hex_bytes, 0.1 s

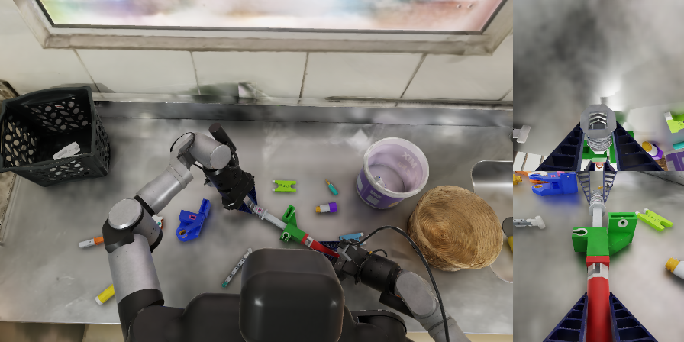R 201 1154 260, -77 43 47, 53 1 85, 24. L 3 1155 383, 39 89 -24, 52 1 85, 31. Camera 1181, 1 92 40, 100 -1 0

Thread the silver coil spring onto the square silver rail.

800800800800800800FFF7767FB841800800800FFF
